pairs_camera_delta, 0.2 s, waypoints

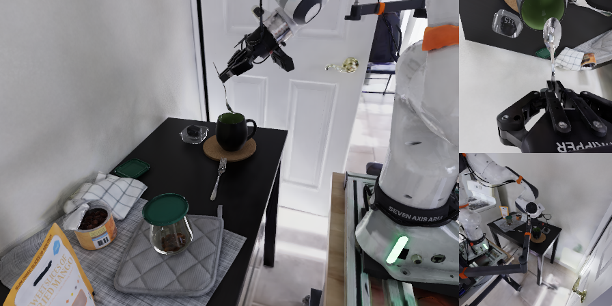R -16 -221 863, -75 62 22, 17 51 -85, 9. Camera 541, -4 -84 -54

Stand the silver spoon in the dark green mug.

position x=-3 y=-6 z=+11 rotation rx=+1.6 ry=-0.5 rz=-1.0 grip=-9
